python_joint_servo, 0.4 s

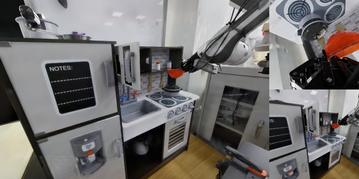R joints -108 28 68 -140 -31 191 18, 555 -316 198, 76 -9 -65, 44 81 40, 10. Camera 144 334 312, 80 -51 -31, -54 -84 -4
arm.servo_j([-1.877, 0.497, 1.190, -2.441, -0.532, 3.334, 0.321])
arm.gripper.move(0.010)

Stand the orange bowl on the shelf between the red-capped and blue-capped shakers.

arm.servo_j([-2.073, 0.439, 1.411, -2.304, -0.498, 3.126, 0.431])
arm.gripper.move(0.000)
